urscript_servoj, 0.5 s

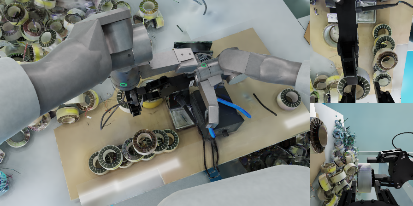R joints 63 52 -95 -86 -48 -43 -40, 380 -11 194, -1 100 0, 1 0 100, 37. L joints -134 8 129 -100 -87 51 -40, 357 22 211, 0 0 -100, -100 0 0, 36. Camera 107 50 832, 35 -12 -93, -33 -95 0
servoj([1.0999, 0.9034, -1.6577, -1.5096, -0.8433, -0.7515, -0.6905]) # right
rq_move(120) # right
servoj([-2.3458, 0.1460, 2.2480, -1.7407, -1.5179, 0.8966, -0.7044]) # left
rq_move(124) # left

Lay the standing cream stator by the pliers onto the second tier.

rq_move(255) # right
servoj([-2.3345, 0.1463, 2.2507, -1.7455, -1.5213, 0.8939, -0.6933]) # left
rq_move(122) # left
